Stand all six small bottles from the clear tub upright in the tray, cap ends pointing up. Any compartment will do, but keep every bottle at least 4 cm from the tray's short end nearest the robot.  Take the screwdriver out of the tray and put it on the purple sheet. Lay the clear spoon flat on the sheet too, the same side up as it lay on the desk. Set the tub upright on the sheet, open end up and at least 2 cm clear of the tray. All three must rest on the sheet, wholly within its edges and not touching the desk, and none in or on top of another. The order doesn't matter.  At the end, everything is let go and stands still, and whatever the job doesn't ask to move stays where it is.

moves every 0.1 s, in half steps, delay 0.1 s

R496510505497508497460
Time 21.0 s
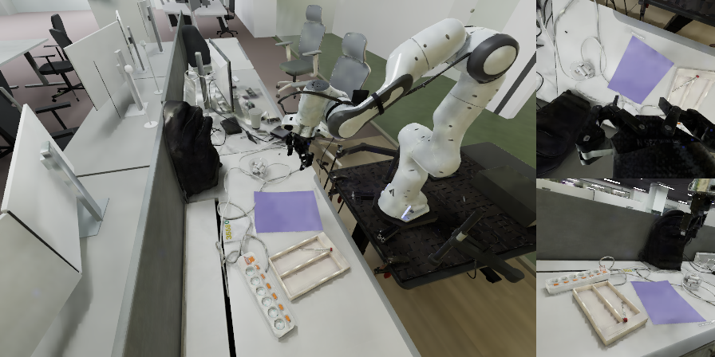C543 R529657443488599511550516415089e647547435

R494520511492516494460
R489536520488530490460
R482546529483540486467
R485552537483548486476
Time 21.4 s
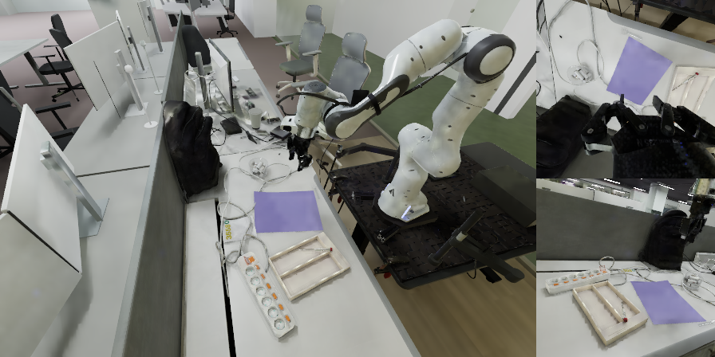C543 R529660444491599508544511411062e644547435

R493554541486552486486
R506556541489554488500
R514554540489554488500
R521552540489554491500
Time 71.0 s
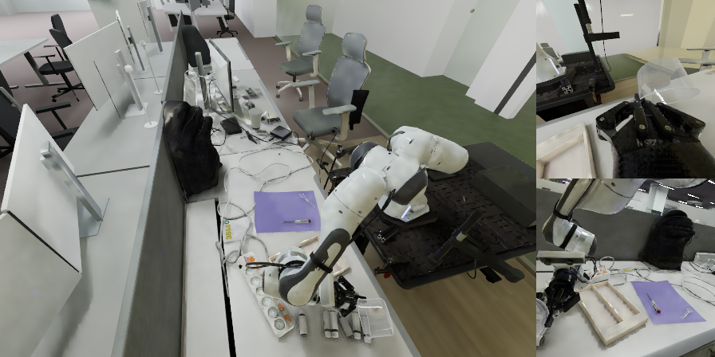C543 R584709327597523493489516402006e587612380

R528500513519502489495
R524506514515502491495
R523508513515502491495
R521508512513502493495
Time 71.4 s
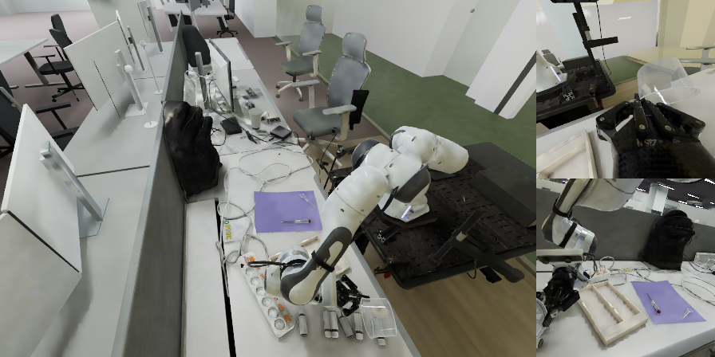C543 R586707327598521492488520403006e588610380

R515506510511500493495
R511506506508500496495
R503504503
R499506502
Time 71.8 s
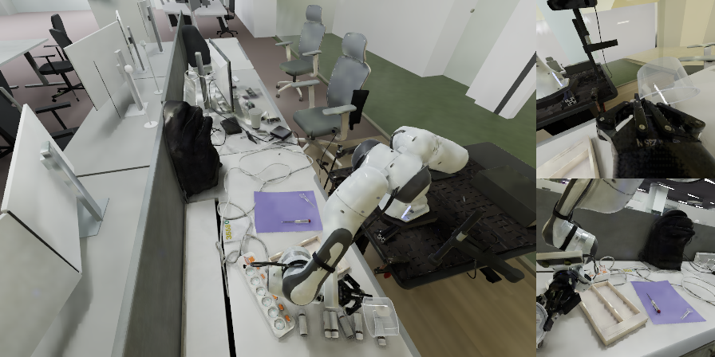C543 R589707328598518493488525404006e588610379

R496504502
R497504500
R497504500
R498504499
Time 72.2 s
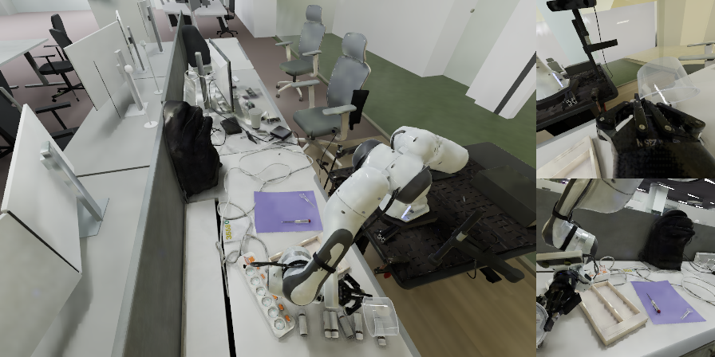C543 R589707328598518493488526404006e588610379

hold
hold
hold
hold
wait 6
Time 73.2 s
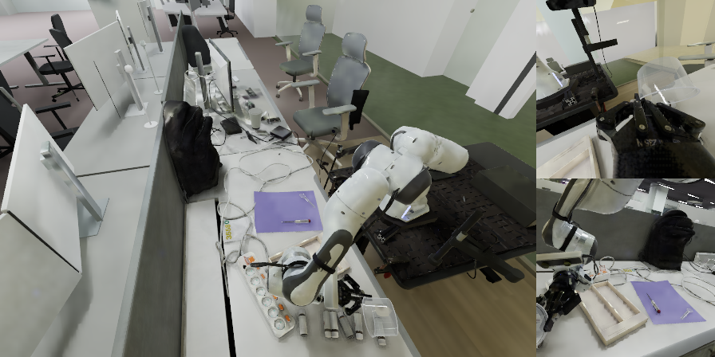C543 R588708328598518493488526404006e588610379

hold
R502482501499498504495
R502462501501496511495
R503432503501494521495
R506406505505492529495
R499398530503488541495
